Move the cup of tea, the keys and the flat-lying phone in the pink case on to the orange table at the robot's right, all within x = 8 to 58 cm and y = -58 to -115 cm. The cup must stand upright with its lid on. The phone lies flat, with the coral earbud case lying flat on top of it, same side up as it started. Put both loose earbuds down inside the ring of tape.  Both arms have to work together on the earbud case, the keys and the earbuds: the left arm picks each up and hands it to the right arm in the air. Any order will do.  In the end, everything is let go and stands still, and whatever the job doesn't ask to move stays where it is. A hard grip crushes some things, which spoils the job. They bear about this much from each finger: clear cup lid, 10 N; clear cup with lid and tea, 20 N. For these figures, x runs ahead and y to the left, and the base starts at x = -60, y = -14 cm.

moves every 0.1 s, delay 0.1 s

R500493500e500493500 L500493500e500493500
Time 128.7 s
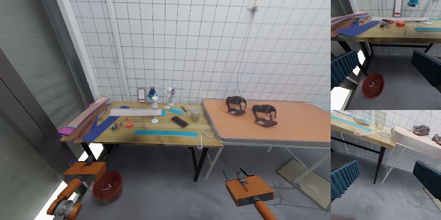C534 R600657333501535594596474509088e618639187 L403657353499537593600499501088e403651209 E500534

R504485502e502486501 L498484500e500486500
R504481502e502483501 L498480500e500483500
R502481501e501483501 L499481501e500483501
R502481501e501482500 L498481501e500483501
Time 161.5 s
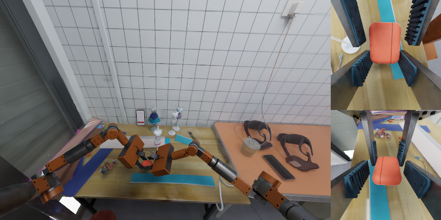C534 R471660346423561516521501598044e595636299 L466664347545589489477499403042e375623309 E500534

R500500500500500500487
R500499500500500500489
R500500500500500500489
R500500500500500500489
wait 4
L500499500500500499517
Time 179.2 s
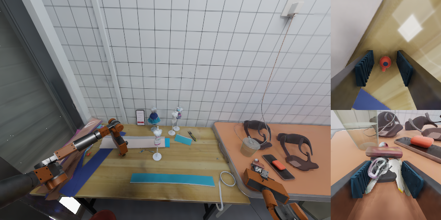C535 R640670341551538577584500445047e623646207 L420686381500600499565499424037e377616316 E500534

hold
hold
R500499500500500500522 L500499500500501500471
R499500500500500500522 L500499500500501500471
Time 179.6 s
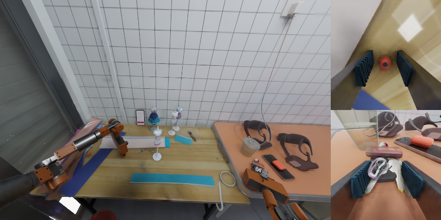C535 R640670341551538577584500445054e623646207 L420686381500600499565499424026e377616316 E500534

R500500500500500500514 L500500500501500500482
L500500500500500500493
L500500500500500500493
L500499500500500500493
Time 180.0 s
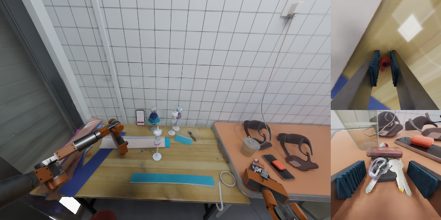C535 R639670341551538577584500445068e623646207 L420686381500600499565500424015e377615316 E500534

hold
R497494497 L500491500
R495488493 L500484500
R491482490499499500500 L497476498499500502490
R488478488 L494471494498500503490
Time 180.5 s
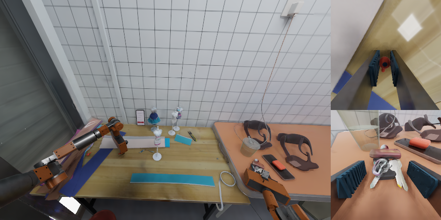C535 R637666338550539577584499446068e624645206 L419680380499600498564499423015e377614317 E500534

R478483491498492500500 L485479483492499506490
R468491495496486501500 L476489472485498508490
R459494496493480499500 L470492462478497503490
R449494497492475498500 L465493455472496499490
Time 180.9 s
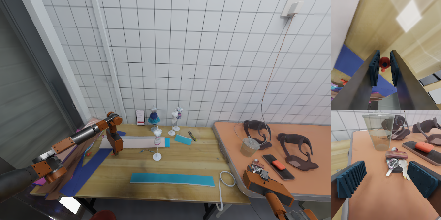C535 R623661335534545583593497464068e633640205 L410674367491596475567487426015e375609320 E500534

R446493497492473497495e538477512 L473493458474492493490
R443493497492472497495e536479521 L484493463478487488490
R443493496492472497491 L503495468483480488490
R443492497493472495493 L520495472486474490490e494522482
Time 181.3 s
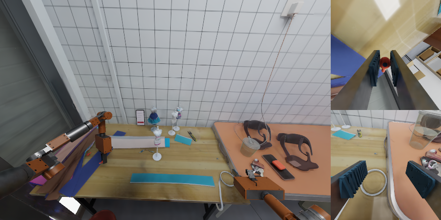C535 R596659333498556583599493507060e647632214 L403670351513582444575455451015e372610317 E500534

R443491497494474495490 L537496477489471495490e501530479
R443490497495475496492 L550498482490469499490
R442489497495476495491 L557498486490470503490
R442489497495478495493e477521554 L561498490491470506490
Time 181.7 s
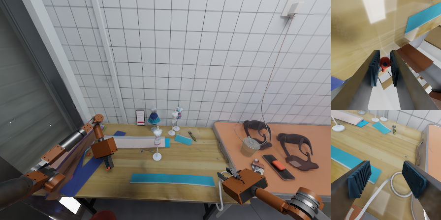C535 R571657330472565570588488546048e650633234 L423669343541573445587450499015e373622309 E500534

R440487497496480496490e466525555 L564498493490471508490
R440487496496482496492 L564499494489472509490
R440485495497484497490 L565498495489473509490
R440484495497486497492 L566497496489473509490e543521488
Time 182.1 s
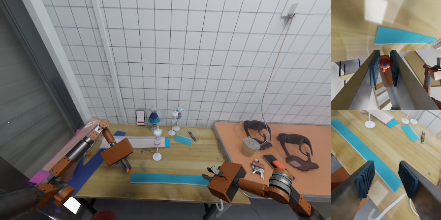C534 R546652328459572555571487570035e635641259 L451668341553572456583467545015e385632303 E500534

R439485493497487497490 L566497496489473508490e547520487
R438484493497487497493 L566497495488473507490
R445487494497488497500 L565498495487474507490
R451489496498490497500e447498532 L565497495487474506490
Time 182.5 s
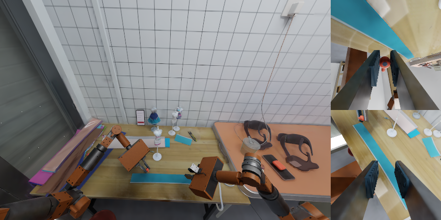C534 R521647325453578542555488582026e613644280 L479668340560573467558489581015e403639297 E500534

R463500500499494498500e463501514 L554494493491481504490
R473508504499496500500 L544492489494488502490
R484512505 L530491489497494501490
R490512505 L519491489
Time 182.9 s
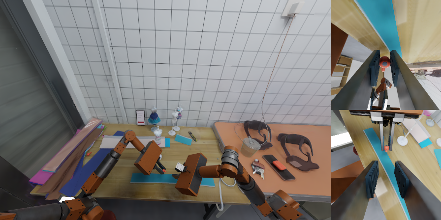C534 R509650326452579538550489586026e601644286 L499665335563573473540500592015e417642293 E500534

R496508503 L508495495
hold
hold
hold
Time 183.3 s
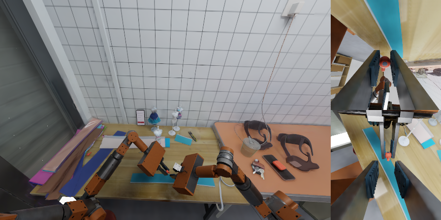C534 R508652327452579538549489586026e601644285 L501663334563573473540499592015e419642292 E500534

R497504503
R495509507
R493513508
R490516509
R491514507
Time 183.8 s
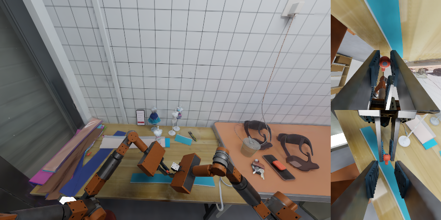C534 R505657331452579538550489586026e600645284 L501663334563573473540499592015e419642292 E500534

R494511505
R497506502501500500474
R499502500501500500474
R500500500500500500485
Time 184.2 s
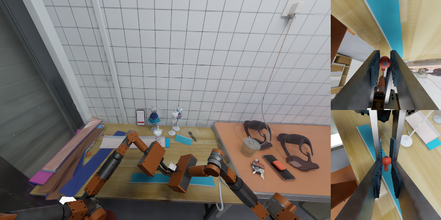C534 R503660332452579539550488586005e599646283 L501664334563573473540499592015e419642292 E500534

R500499500500500500495
R500499500500500500495
R500500500500500500495
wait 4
L500500500500500500514
L500499500500500500512
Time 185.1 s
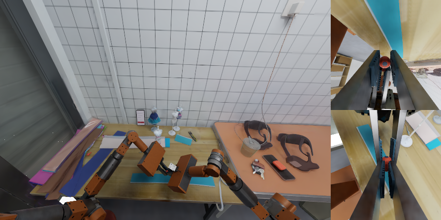C534 R503660332452579539550488586005e599646283 L501664334563573473540500592021e419642292 E500534

L500499500500500500506
hold
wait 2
R502496498 L494503504
R504492497 L488506507
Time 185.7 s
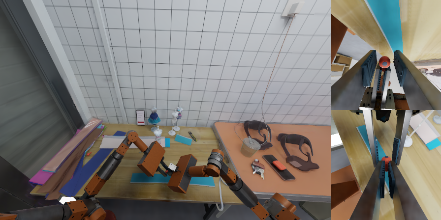C534 R503660332452579538549488586005e600646283 L500664335563573473540500592027e418642293 E500534

R508488495 L477508512502504501500
R512485493 L467508515504507502500
R519489495497502501495 L454506519509512503500
R526493497494503502495 L445505520512518504500
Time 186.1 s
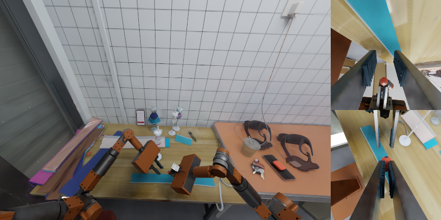C534 R508655329452579537550490586005e603645283 L486668341558576471551494586027e409639298 E500534

R534498499492504502495 L441504521513520505500
R540503501490505502495 L439503522514521505500
R544505502490506501495 L439503521513521505500
R547505502490506501495 L439503521511521505500e470482513
